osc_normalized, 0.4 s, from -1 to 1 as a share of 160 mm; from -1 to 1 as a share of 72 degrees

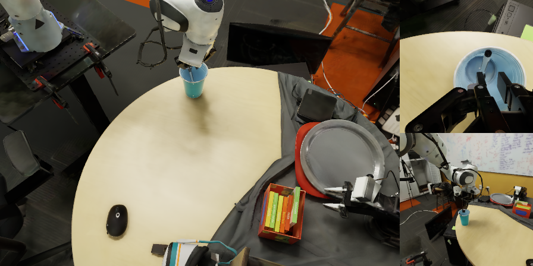R 556 243 139, -24 8 -97, 36 93 -1, 22. Camera 1026 -239 966, -31 34 -89, 73 68 1

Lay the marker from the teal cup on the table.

[-0.027, 0.012, -0.112, 0.004, -0.001, 0.002, 0.50]
